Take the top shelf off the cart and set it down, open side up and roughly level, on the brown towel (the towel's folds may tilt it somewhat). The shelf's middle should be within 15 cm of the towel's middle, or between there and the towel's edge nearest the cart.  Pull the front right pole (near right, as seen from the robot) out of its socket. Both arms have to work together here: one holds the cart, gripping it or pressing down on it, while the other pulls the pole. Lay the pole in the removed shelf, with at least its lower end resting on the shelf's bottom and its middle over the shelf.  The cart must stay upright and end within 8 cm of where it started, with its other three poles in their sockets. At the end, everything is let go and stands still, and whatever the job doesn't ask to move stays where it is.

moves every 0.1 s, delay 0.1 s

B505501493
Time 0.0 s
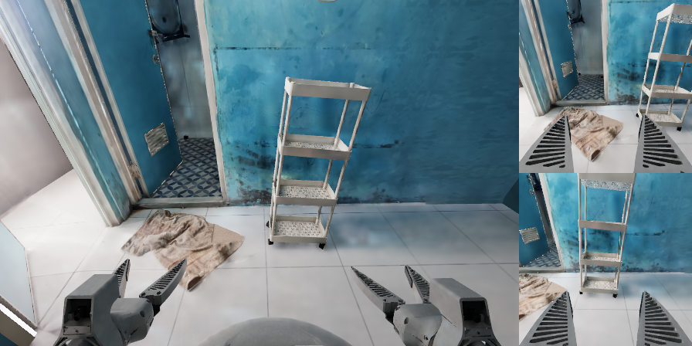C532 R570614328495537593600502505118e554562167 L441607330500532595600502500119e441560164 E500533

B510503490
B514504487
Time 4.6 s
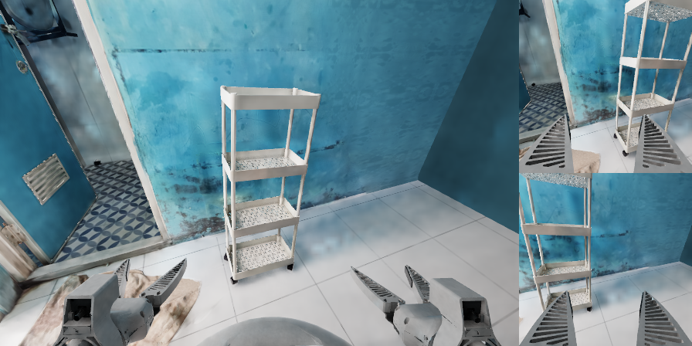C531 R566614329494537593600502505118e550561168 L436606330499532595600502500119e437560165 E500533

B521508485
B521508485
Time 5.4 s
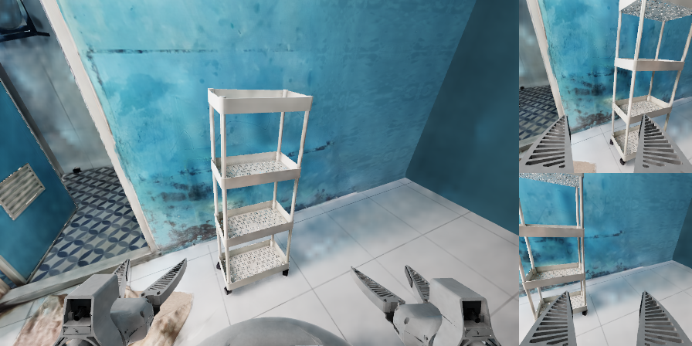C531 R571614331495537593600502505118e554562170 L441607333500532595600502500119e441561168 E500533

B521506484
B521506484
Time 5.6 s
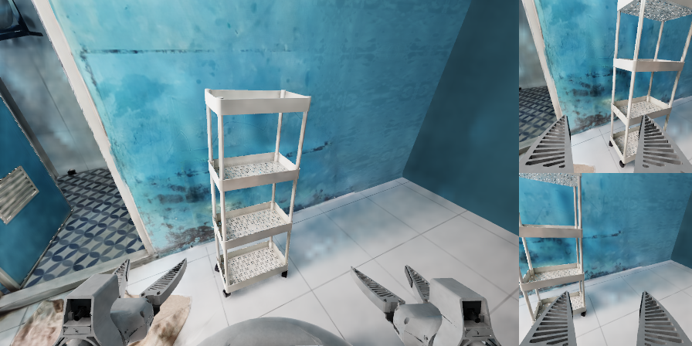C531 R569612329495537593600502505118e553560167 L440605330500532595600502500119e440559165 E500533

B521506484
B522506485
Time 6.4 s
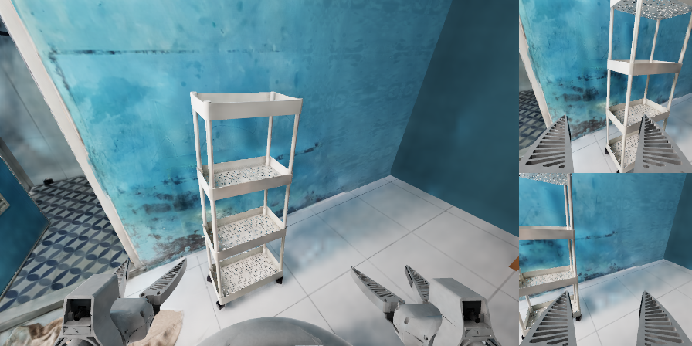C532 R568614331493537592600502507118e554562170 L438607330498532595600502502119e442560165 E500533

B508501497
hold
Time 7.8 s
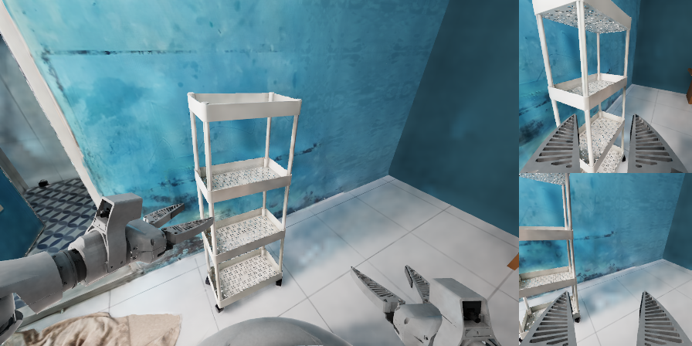C531 R569613326495537593600502505118e553560164 L465584352558532575579499439086e403587213 E500533

L538443527498523503493
L537438525498520504489
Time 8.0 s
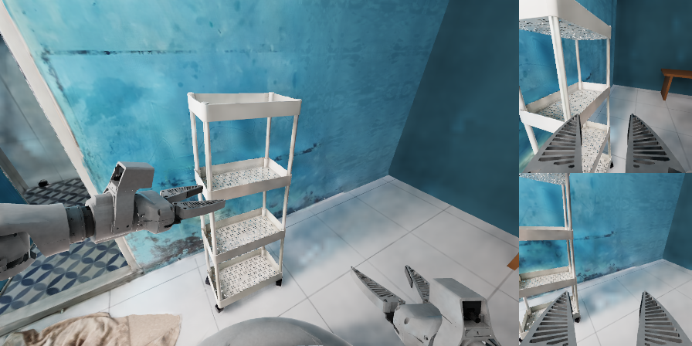C531 R569613326495537593600502505118e553560164 L472577355568534565570498429080e395584229 E500533

L534435524498517504492
L530432523498514504488e482426582
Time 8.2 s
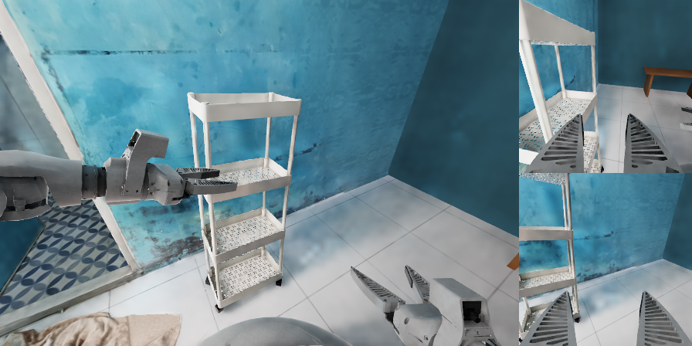C531 R569613326495537593600502505118e553560164 L481567359576538553559496419072e389575250 E500533

L527431522498511505493e489417570
L518434526499507507495
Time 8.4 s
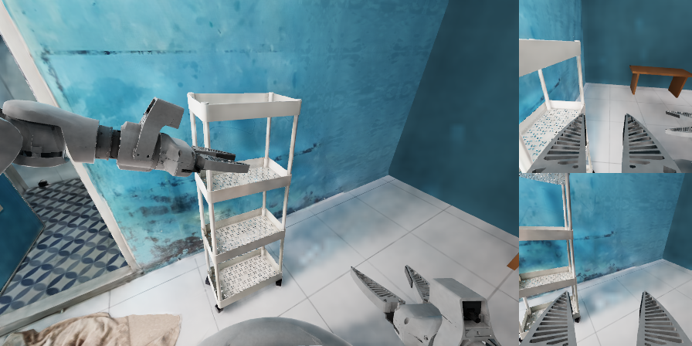C531 R569613326495537593600502505118e553560164 L489557361581541542549493413063e386561266 E500533

L518434524499506506500
L517435522499505507500
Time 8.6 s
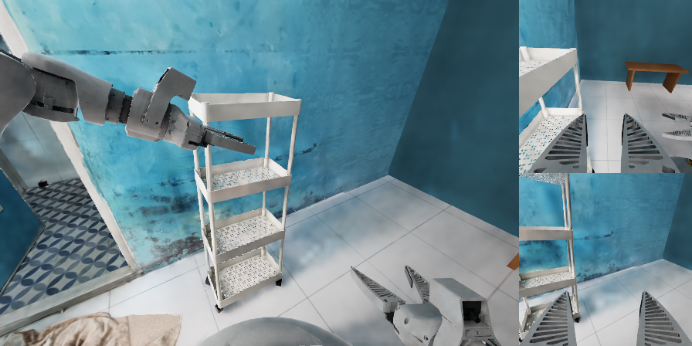C531 R569613326495537593600502505118e553560164 L495545367581548534543492410060e387542280 E500533

L512438524499503508500e515409529
L506439531499501510500
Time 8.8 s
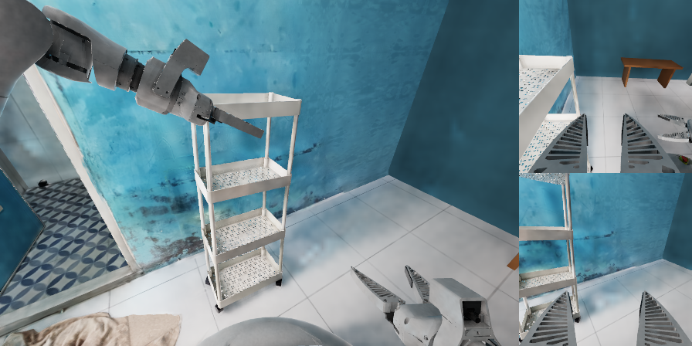C531 R569613326495537593600502505118e553560164 L498540369579553531541491409060e390530286 E500533

L504439538500500511500
L500452542499499512500
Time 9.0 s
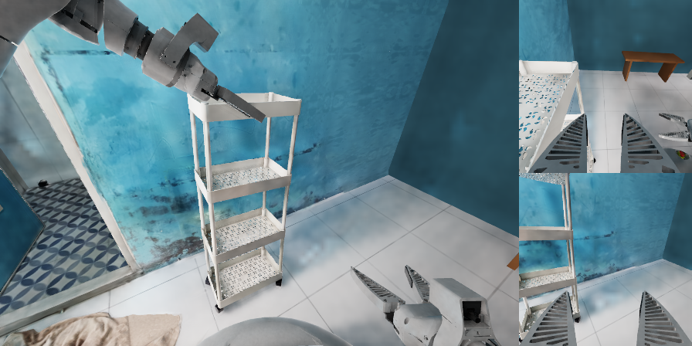C531 R569613326495537593600502505118e553560164 L498533377575560528542491410060e396512292 E500533

L495465547499498513500e559417509
L494480540501499510500e549442505
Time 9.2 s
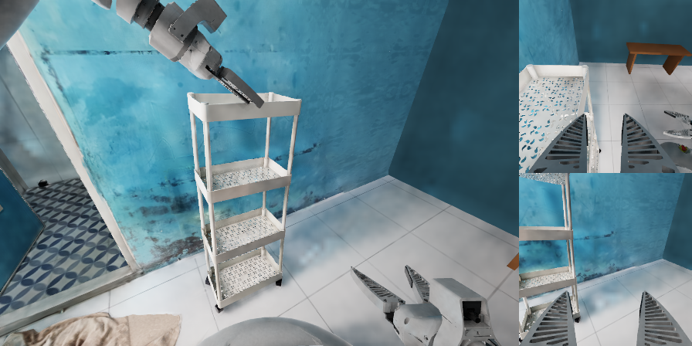C531 R569613326495537593600502505118e553560164 L497529386568568526543491410060e405497296 E500533

L496485532503499506500
L500496515
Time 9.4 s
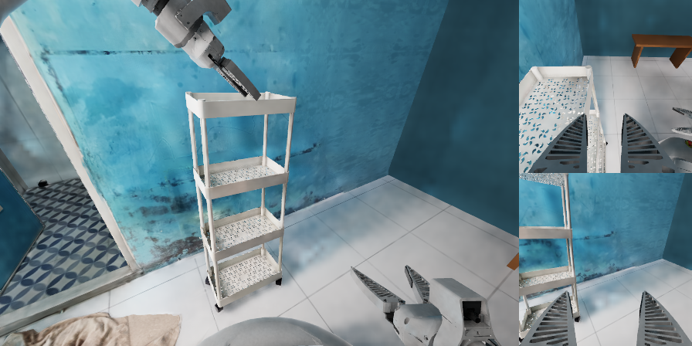C531 R569613326495537593600502505118e553560164 L495526395563573528545495411060e416486297 E500533

L502498504
L501498500
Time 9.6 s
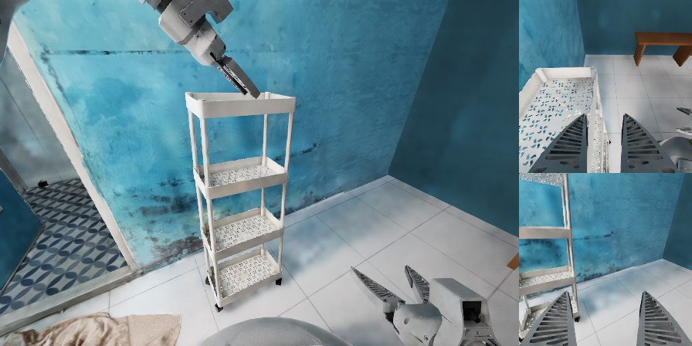C531 R569613326495537593600502505118e553560164 L495526396562573528545496411060e418485298 E500533

hold
hold
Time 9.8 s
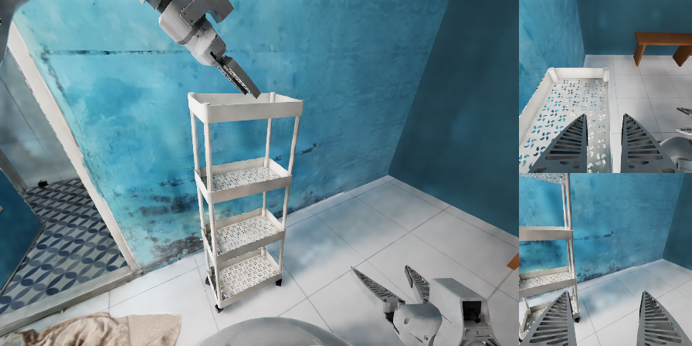C531 R569613326495537593600502505118e553560164 L495526396562573528545496411060e418485298 E500533

hold
hold
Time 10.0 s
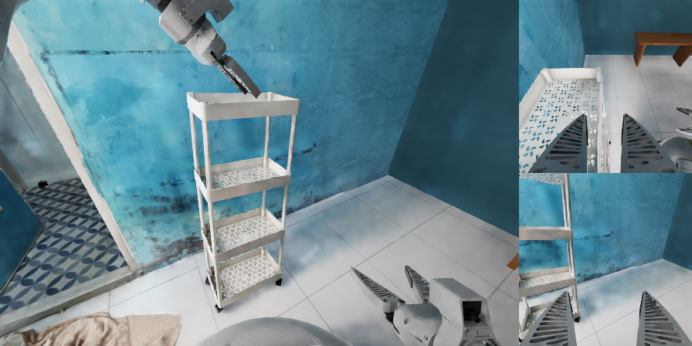C531 R569613326495537593600502505118e553560164 L495526396562573528545496411060e418485298 E500533

hold
hold
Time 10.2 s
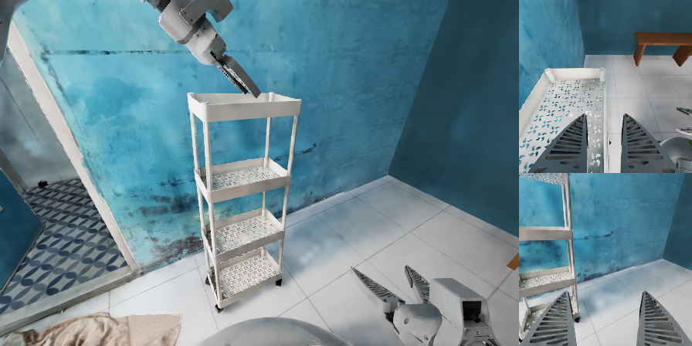C531 R569613326495537593600502505118e553560164 L495525396562573528545496411060e418485298 E500533

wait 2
L504510501
L508519503
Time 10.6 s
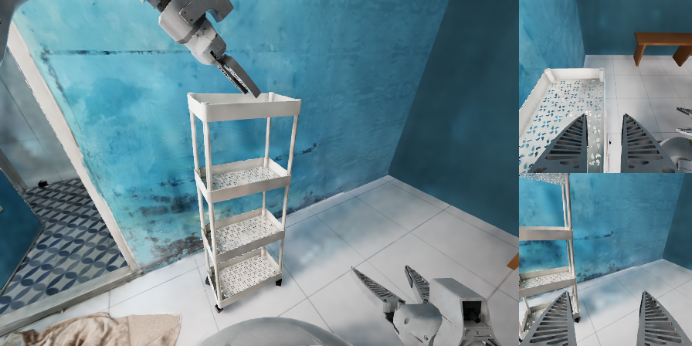C531 R569613326495537593600502505118e553560164 L495526396562573528545496411060e418485298 E500533

L510527503
L509529503
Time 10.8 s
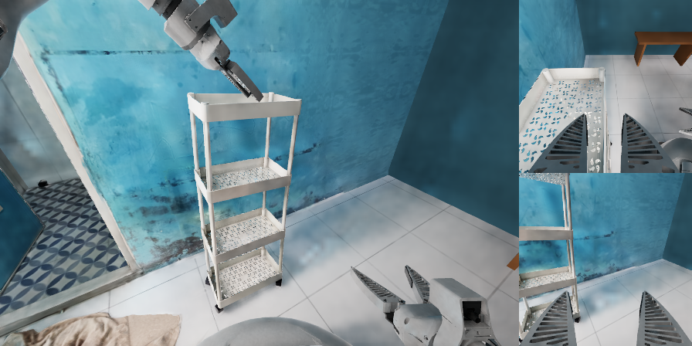C531 R569613326495537593600502505118e553560164 L497529397562573529545497411060e417487299 E500533

L507524502500500500500e496506501
L505519501e497501499
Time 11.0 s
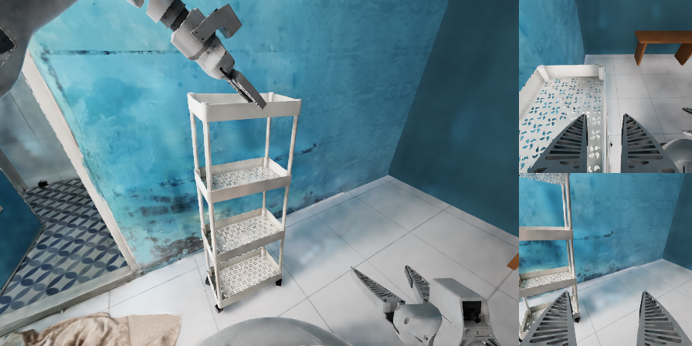C531 R569613326495537593600502505118e553560164 L499535398562573528545497411060e417490300 E500533

L501505502501500500460
L500501500500500500460
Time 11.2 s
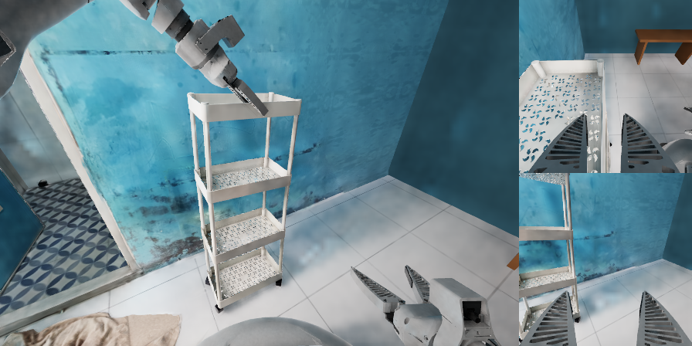C531 R569613326495537593600502505118e553560164 L500538398562573528545497411050e416490300 E500533

L500500500500500500461
L500500500500500500485
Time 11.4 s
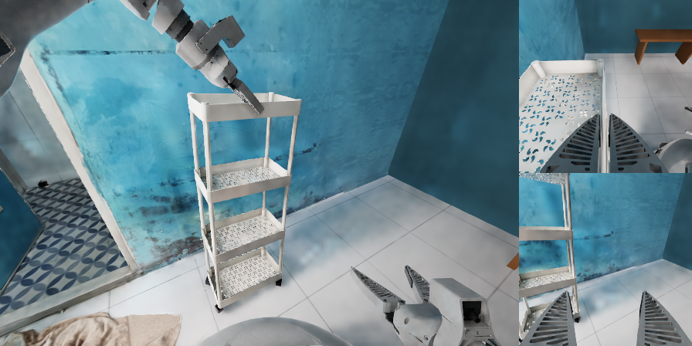C531 R569613326495537593600502505118e553560164 L500538398562573529545497411009e416490300 E500533

hold
hold
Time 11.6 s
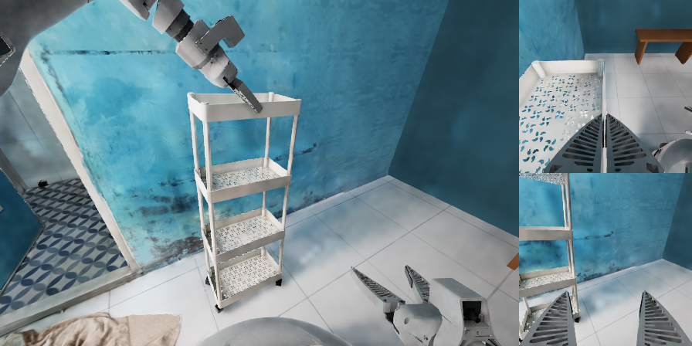C531 R569613326495537593600502505118e553560164 L500538398562573529545497411003e416490300 E500533

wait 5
L501492501
L501484501
L502477502
